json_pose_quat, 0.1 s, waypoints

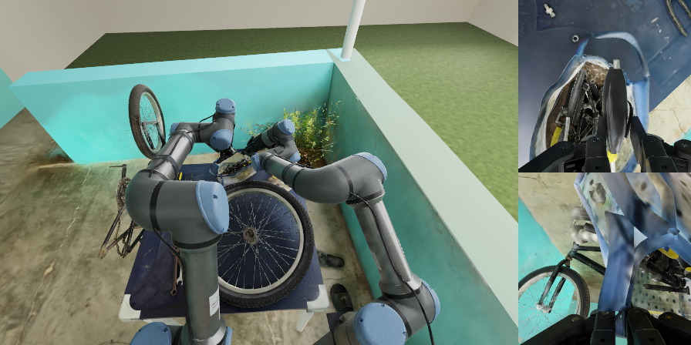R 827 44 121, 27 67 -69, -96 18 -21, 8. L 741 138 186, 15 15 -98, 66 73 21, 23. Camera -88 15 969, 67 -4 -74, -7 -100 -2
{"right": {"position": [0.827, 0.044, 0.121], "rotation": [0.352, -0.619, 0.681, 0.169], "gripper": 0.008}, "left": {"position": [0.741, 0.138, 0.186], "rotation": [0.043, 0.358, 0.928, 0.098], "gripper": 0.023}}

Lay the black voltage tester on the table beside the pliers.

{"right": {"rotation": [0.353, -0.624, 0.676, 0.168], "gripper": 0.034}, "left": {"position": [0.712, 0.215, 0.177], "rotation": [0.027, 0.194, 0.979, 0.051], "gripper": 0.000}}
